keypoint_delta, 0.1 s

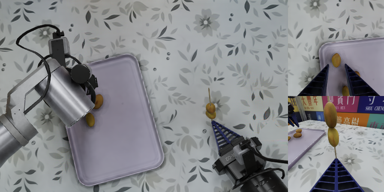R 169 1098 220, -52 19 83, 85 0 53, 2. L -172 1096 319, -6 93 37, 98 -1 19, 38. Camera 1151, 0 97 26, 100 0 0

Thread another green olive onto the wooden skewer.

R500500500504500502496500497 L497502500504501501495500500
